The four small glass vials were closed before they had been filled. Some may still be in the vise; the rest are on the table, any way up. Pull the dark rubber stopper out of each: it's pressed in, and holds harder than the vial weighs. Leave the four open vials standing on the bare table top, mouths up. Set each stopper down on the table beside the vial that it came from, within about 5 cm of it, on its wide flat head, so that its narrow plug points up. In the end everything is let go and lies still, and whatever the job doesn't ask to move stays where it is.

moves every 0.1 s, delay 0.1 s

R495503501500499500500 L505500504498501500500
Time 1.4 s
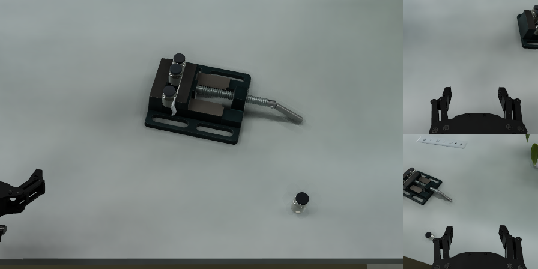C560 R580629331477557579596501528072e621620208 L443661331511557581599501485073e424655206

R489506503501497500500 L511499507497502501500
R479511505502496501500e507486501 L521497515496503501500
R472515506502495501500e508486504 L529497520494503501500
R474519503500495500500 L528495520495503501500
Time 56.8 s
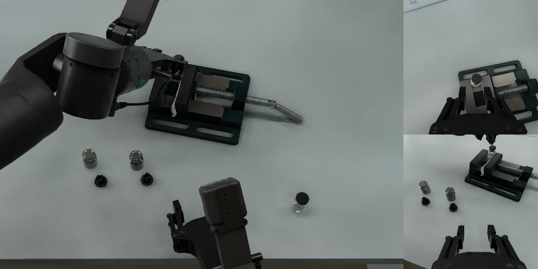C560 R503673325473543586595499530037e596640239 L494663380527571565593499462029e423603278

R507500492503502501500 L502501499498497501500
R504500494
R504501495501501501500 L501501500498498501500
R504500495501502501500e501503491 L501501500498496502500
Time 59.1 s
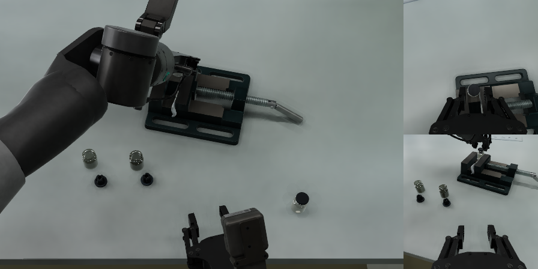C560 R507673321476538590597499526037e599641233 L498669386521575563595500470029e436605280

L501505504
L500502502500500500481
L501501501500500500481
L501500500500500500487
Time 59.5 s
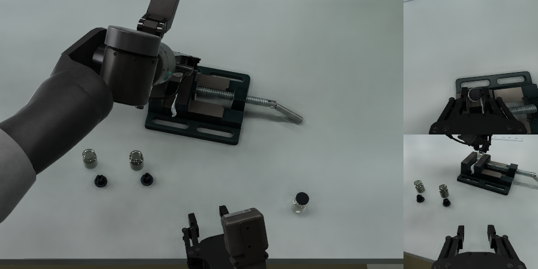C560 R507673321476538590597499526037e599641233 L498671387520575563595500470019e438605280

L501500500500500500492
L500498500500501500492
L500497500500501500492
L500492500
L501487500
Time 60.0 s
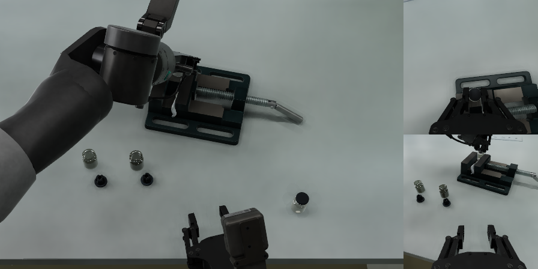C560 R507673321476538590597499526037e599641233 L498670386520575563595500469019e438605280

L501480501
L501476502
L501481502
L500486502
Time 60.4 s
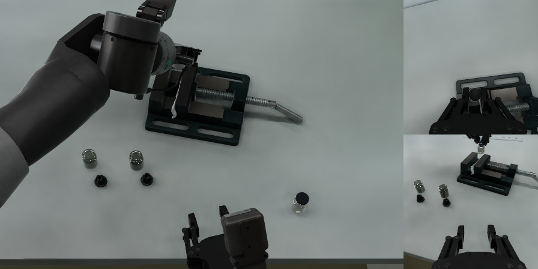C560 R507673321476538590597499526037e599641233 L499664386521575563595499469019e437603281

L498492501
L499495502
L499497501
L499497501
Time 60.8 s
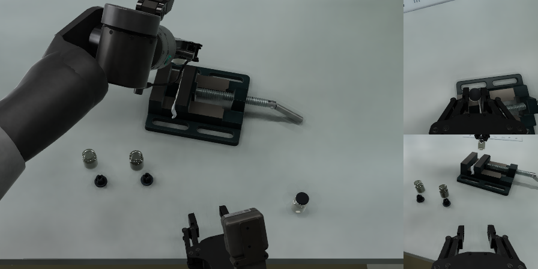C560 R507673321476538590597499526037e599641233 L498662386521575563595499469019e436602281

L500497501
L499497502
L499498501
hold
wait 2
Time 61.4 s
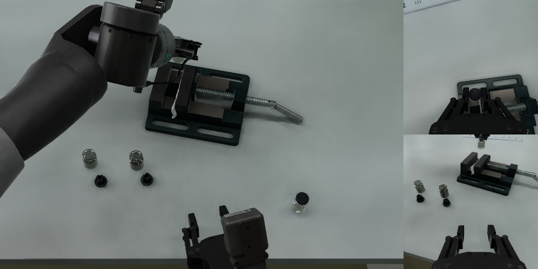C560 R507673321476538590597499526037e599641233 L498662387521575563595500469019e435602281

hold
L500500493500503500490
L500500487500506500490
L500502475500510501490
L501505465500513501490
L501506467500512500490
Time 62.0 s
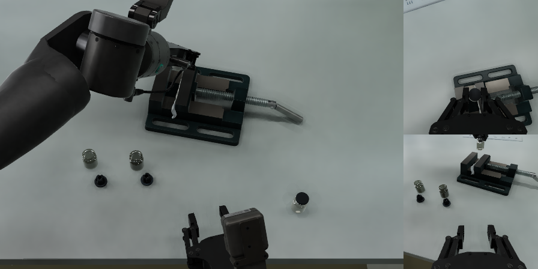C560 R507673321476538590597499526037e599641233 L499661378528574561590500457019e427602279

L501506467499512500490
L502505464499513500490
L501505469500511501490e477506490
L502506468500512501490e479506489
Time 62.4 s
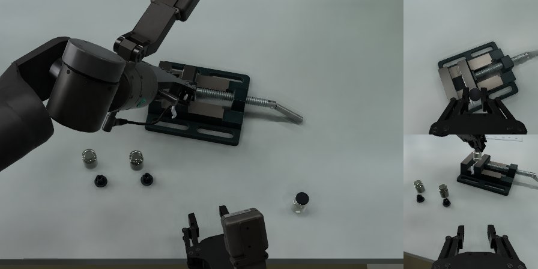C560 R507673321476538590597499526037e599641233 L499662366537574555582501443019e415602275

L505507463499514499490
L502506471499511500490
L503507471499512500490
L506507466500515500490
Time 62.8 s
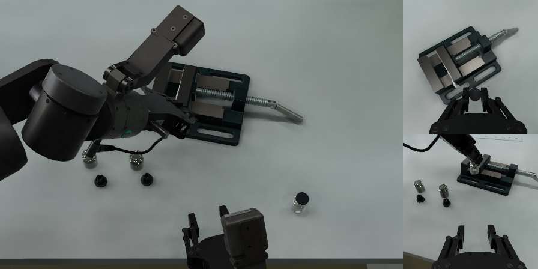C560 R507673321476538590597499526037e599641233 L502664353548574547570500429019e409602272

L503505477500510500490
L503506480500511501490
L506507477500515500490
L505514475499517500490
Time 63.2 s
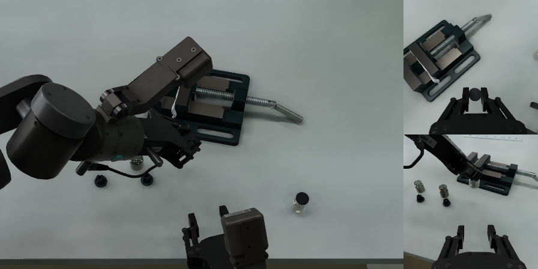C560 R507673321476538590597499526037e599641233 L504666343556574537555500417019e405601270

L504518479500517501490
L502520484500517501490e503504501
L502521487500517501490e506505503
L502519491499512500490
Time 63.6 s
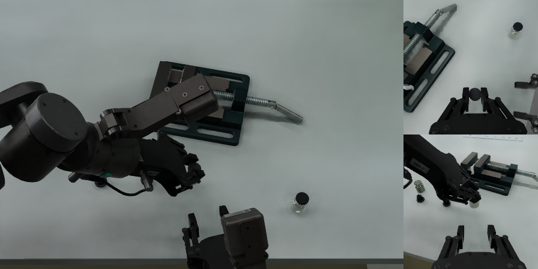C560 R507673321476538590597499526037e599641233 L506672336563574522533501405019e405601270

L501517494499507500490
L500511497499503500490
L500509497
L501505499500501501514
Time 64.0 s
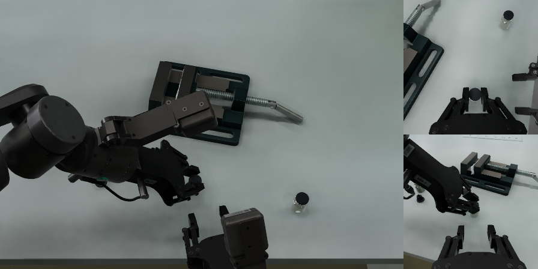C560 R507673321476538590597499526037e599641233 L506676335564574518527500404019e407601271

L501504498500501501511
L501501498500500500509
L500499499
L500494500499500503500
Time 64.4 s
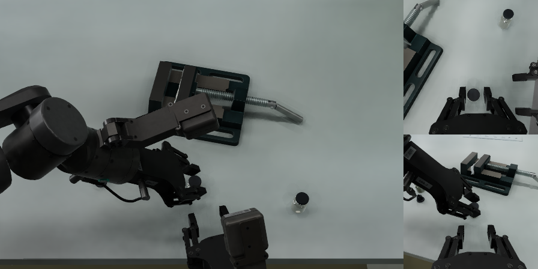C560 R507673321476538590597499526037e599641233 L506677334564575518526500404029e408601271

L499490501498500507500
L502486503497501512500
L501487503496501516500
L502491504498501510500
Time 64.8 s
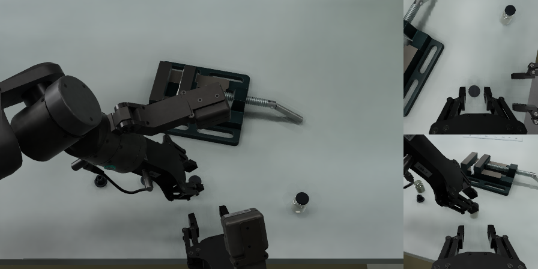C560 R507673321476538590597499526037e599641233 L505673335554583514527499404029e411597274

R500500501 L501493505498500511500
R499500502 L497497504496500516500
R499500502 L502494504499501510500
R499500505 L500496505499500511500
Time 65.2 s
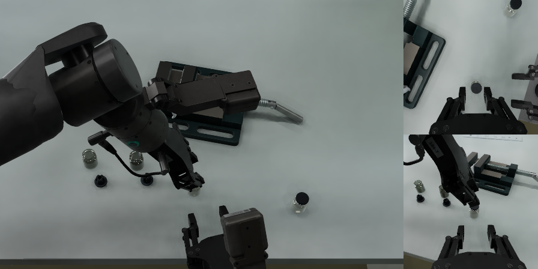C560 R507673321476538589597499526037e599641233 L506670336538592510526500403029e423589279

R499500508 L496500504496500516500
R498499509 L502496504496501518500
R498499509 L499497506497500519500
R498499507 L499498504497500517500
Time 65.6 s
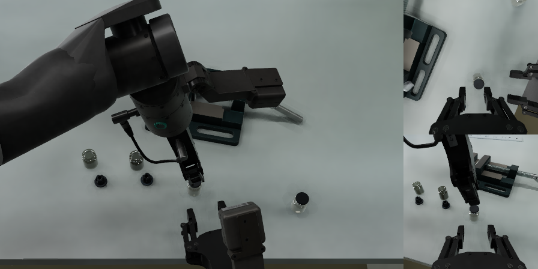C560 R506673324476538589597499526037e598641234 L504670337515599503527499404029e436583282

R499499506 L499498504498500514500
R499500504 L499499504500500508500
R500500503 L500500503
R499499501
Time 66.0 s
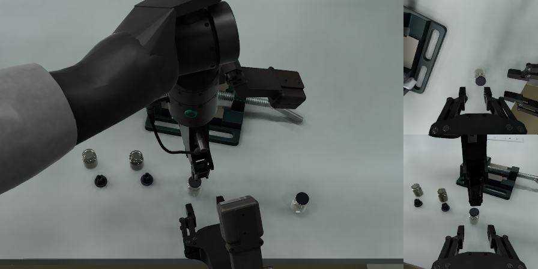C560 R506673325476538589597499526037e597641235 L504669338503600501527500404029e448580283

R499499501
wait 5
R499502504 L500503496
R498505507 L501506492
R497509513 L502512489
R496511515 L502515491
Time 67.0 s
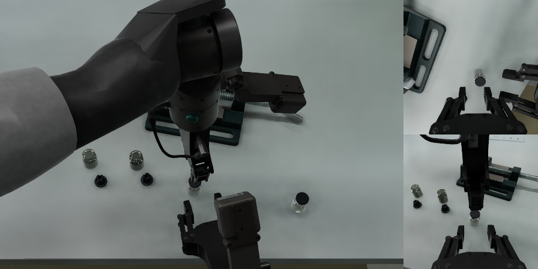C560 R505675328476538589597500526037e596642236 L504671336502600502526502404029e447581283

R498507511 L501511494
R498506509 L500507496
R498506510 L500506498
R498507510 L500506498
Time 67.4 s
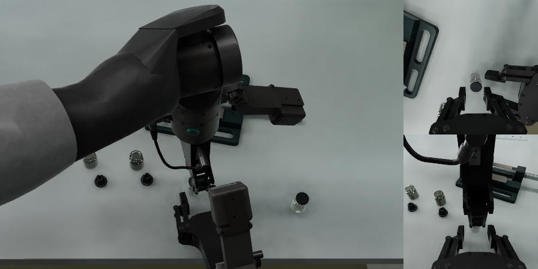C560 R504678332476538589597499526037e593642238 L504675335502600502526501404029e447583283

R499505507 L500505499
R499504505 L500503500
R499504505 L500503499e502496500
R498504506 L501503499e503496500
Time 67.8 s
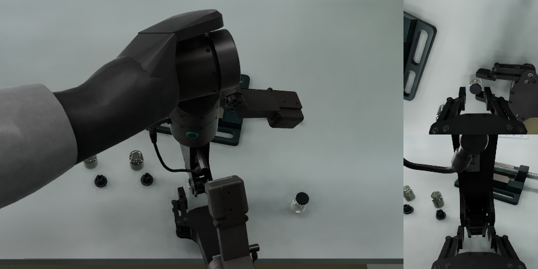C560 R503680334476538589597499526037e591643239 L505676334503600501527500404029e447584283

R499503505
R499502504
R499502503
R499501502500500500463 L500500500500500499484
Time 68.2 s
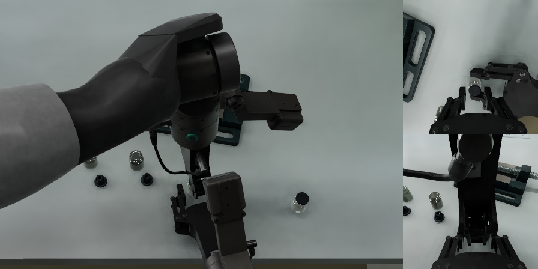C560 R503681336476538589597499526037e590643240 L504677335502600501527500404029e448583283

R500500501500500500463 L500500500500500499484
R500500500500500500475 L500500500499500500489
R500500500500500500481 L500500500499500500495
R500500500500500500481 L500500500500500500495
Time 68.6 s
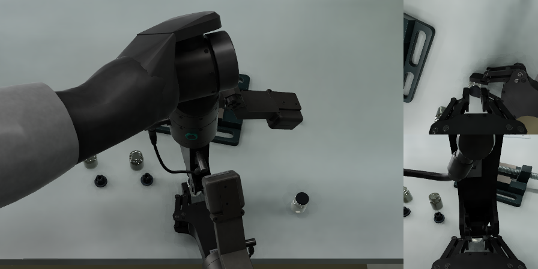C560 R503681336476538590597499526020e590643240 L505677335503600501527500404018e447583283

R500500500500500500481 L500500500500500500495
L500500500500500500505
hold
L500499500
L500497500
L500494500
